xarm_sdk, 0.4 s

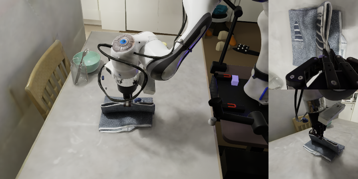R 596 246 123, 0 -25 -97, -9 96 -25, 9. Camera 482 1018 862, 9 -75 -65, -99 -12 0
arm.set_servo_cartesian([596.2, 245.7, 123.4, -165.6, -1.5, -175.3])
arm.set_gripper_position(89)

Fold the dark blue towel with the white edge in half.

arm.set_servo_cartesian([595.9, 269.6, 80.3, -165.3, -1.1, -175.2])
arm.set_gripper_position(3)
